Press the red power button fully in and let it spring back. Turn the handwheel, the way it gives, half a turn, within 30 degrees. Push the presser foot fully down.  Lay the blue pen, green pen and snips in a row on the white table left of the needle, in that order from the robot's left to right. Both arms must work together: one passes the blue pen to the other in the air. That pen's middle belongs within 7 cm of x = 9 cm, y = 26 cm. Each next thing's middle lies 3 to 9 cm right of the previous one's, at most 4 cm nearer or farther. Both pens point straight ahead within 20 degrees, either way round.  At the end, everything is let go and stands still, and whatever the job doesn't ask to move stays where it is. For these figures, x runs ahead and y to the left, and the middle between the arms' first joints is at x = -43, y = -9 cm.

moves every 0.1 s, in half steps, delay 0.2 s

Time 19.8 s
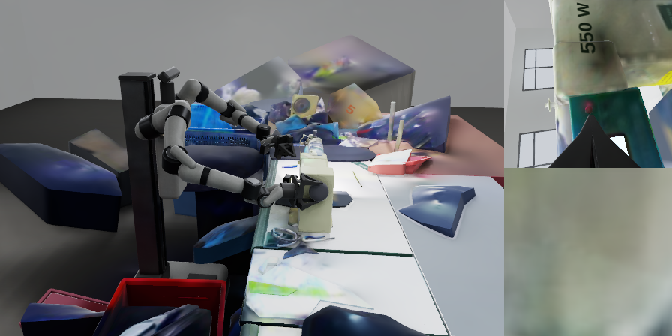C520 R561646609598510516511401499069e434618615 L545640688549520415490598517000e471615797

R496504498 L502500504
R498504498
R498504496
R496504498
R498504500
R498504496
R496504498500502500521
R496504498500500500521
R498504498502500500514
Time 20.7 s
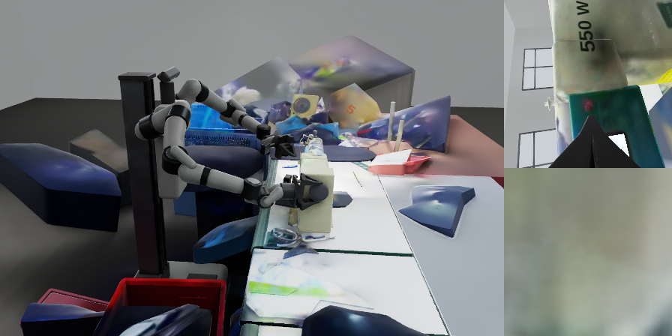C520 R561646609598510516511401499069e434618615 L546640688549520415490598517000e471615797

hold
hold
hold
hold
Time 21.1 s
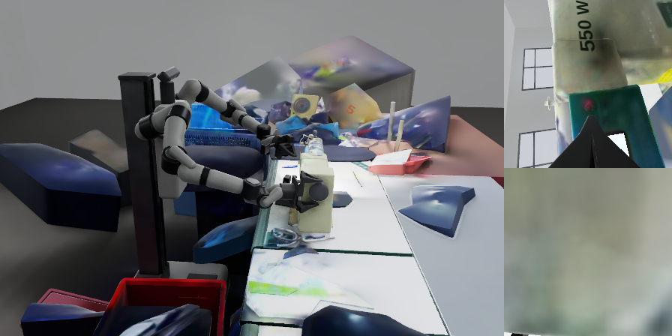C520 R561646608598510516511401499088e433617615 L546640688549520415490598517000e471615797

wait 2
R482498498501500510500
R463494494502500520500
R463490490500500540500
R474486485500502552500
R493472493500502558500
R504470496503500560500
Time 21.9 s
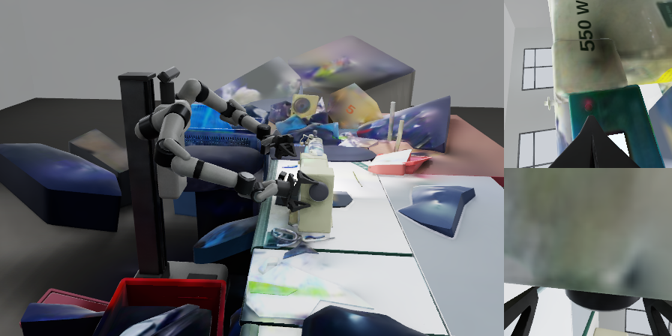C520 R555648608594529517531405494088e429609612 L546640688549520415490598517000e471615797

R510474497505500562500
R514478496505500562500
R521486506506502558500
R528494513506500554500
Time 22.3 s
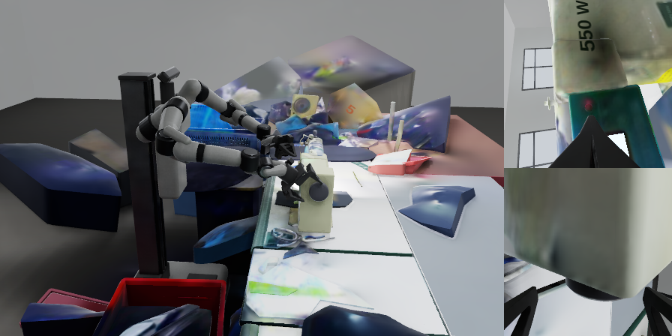C520 R554645607571568519570429493089e432601614 L546640688549520415490598517000e471615797

R530516519504500540500
R531526525505498526500
R519516522501496512495
R509502513500498504495
